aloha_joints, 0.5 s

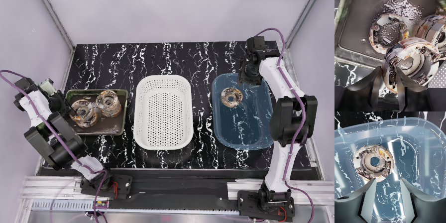R joints 11 120 105 -52 5 13, 461 -218 120, 40 -1 -91, -5 -100 -1, 41. L joints 49 87 65 -51 21 6, 233 487 128, 45 -3 -89, 56 -77 31, 26. Camera -161 -2 973, 47 10 -88, 13 -99 -4
[0.850, 1.515, 1.139, -0.897, 0.366, 0.109, 0.30, 0.196, 2.099, 1.838, -0.905, 0.083, 0.230, 0.48]

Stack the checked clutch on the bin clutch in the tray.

[0.846, 1.631, 1.126, -0.764, 0.363, 0.106, 0.00, 0.196, 2.099, 1.838, -0.904, 0.083, 0.230, 0.48]
